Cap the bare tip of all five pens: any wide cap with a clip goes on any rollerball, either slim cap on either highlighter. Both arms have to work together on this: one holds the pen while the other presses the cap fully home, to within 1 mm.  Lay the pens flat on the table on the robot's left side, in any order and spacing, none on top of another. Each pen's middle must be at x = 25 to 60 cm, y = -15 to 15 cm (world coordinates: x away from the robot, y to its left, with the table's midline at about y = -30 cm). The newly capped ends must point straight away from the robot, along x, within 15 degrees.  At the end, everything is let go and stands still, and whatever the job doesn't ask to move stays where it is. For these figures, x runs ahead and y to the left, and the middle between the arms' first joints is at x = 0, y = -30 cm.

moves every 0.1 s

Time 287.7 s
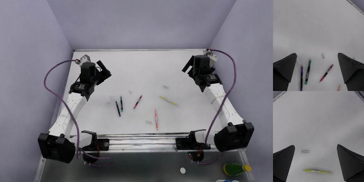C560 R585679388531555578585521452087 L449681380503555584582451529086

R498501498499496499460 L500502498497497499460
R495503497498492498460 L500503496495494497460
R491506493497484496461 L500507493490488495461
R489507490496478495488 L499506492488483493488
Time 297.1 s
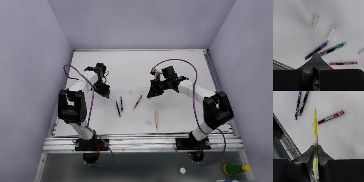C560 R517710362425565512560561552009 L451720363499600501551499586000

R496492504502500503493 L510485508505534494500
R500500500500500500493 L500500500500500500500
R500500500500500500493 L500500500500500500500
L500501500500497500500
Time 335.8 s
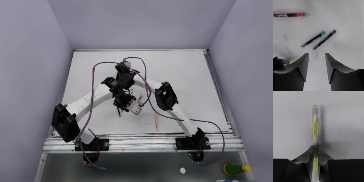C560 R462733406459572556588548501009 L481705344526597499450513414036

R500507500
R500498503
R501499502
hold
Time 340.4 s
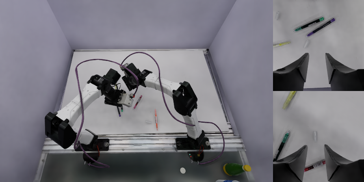C560 R489719384466582546580500561036 L469701347531595505473514405036

R502507500
R502507500
R502507500
R502507501
R502507500
R502506501
R502506500
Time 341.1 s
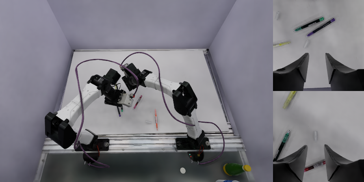C560 R488720384466583545579500561036 L469701347531595505473514405036

R502505500
R501503500
hold
hold
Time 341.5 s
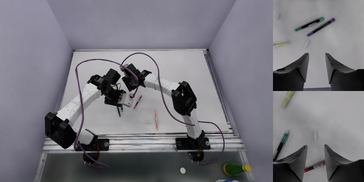C560 R489721384466583544579500561036 L469701347531595505473514405036

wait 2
R499505501
R497512502501501500500
R496521503
R495527504
R495528504
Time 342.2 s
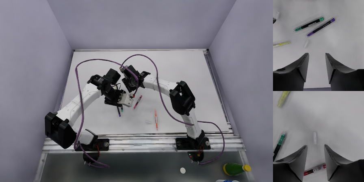C560 R488725384467584543579499561036 L469701347531595505473514405036

R495523504
R494516505503502501500
R494512505503502502500
R495511504503502502500
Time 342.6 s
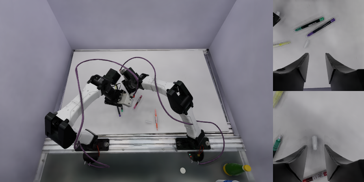C560 R488731384468584543579499561036 L469701347532595505473514405036

R496511503503502501500
R498512502
R498512502
R498510501
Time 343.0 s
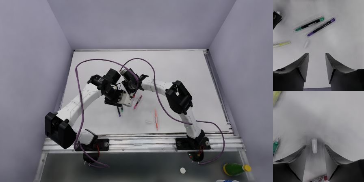C560 R488734385468584543579499561036 L469701347532595505473514405036

R498508501
R498506501
R498505501
R498505500
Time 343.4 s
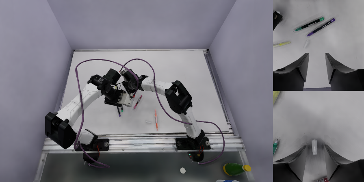C560 R487735385468584544579499561036 L469701347531595505473514405036

R499505500
R499505500
R499505500
R499503500
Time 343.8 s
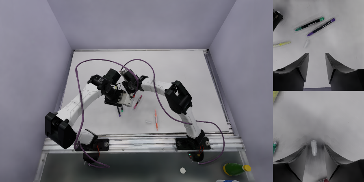C560 R487735385468583545580498560036 L469701347531595505473514405036

R498502499
R500502499
R501502498
R501503498
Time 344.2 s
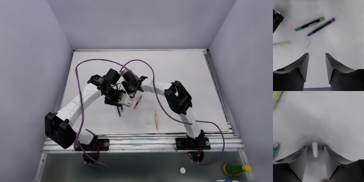C560 R487735386467582547580498559036 L469701347531595505473514405036

R502503498
R502502498
R502502497
R502502497
R502501497500500500500
R502501497500500500464
R502501497500500500464
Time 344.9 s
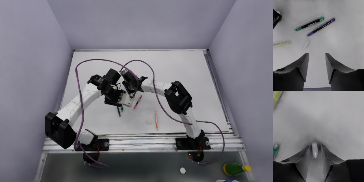C560 R486735386467582548581498559017 L469701347531595505473514405036

R503502497499500499476
R503502496499500499493
R503502496498500499493
R503502496498500499493
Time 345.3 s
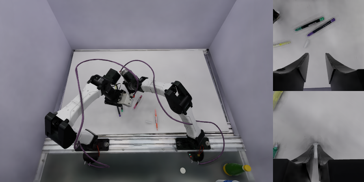C560 R486735386467581548581498559009 L469701347531595505473514405036

R503502496
R503502496
R503502496
R503502496
R503502496
R503502496
R503502496
R502502496
R502502496
R502502496
R502502496
R502501497
R503496497 L507499498501504501500
R503491497 L515498496501508502500
R504478496498499500493 L528497493501515504500
R504464496 L539495491502521504500
R502464498 L530496492502517504500
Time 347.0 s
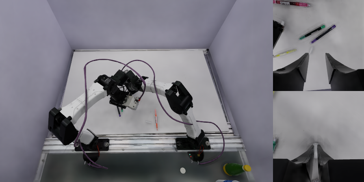C560 R488735384469584545581498559009 L476701346530595502461514409036

R504452499497497508493 L528498490502518505500
R505440500495495516493 L529499490501520506500
R502439504497496517493 L524498492501517505500
R507435504497495521493 L529501490501519505500
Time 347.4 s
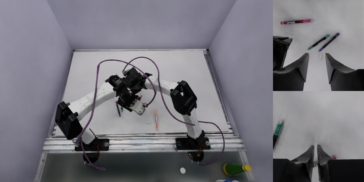C560 R493728378465588533579508561009 L488701343526597498443514419036

R509440501495494523493 L528504488501520506500
R506453498495493520493 L523502490502517505500
R507453497494492521493 L529505489501520505500
R507452496494491523493 L529506489502521506500
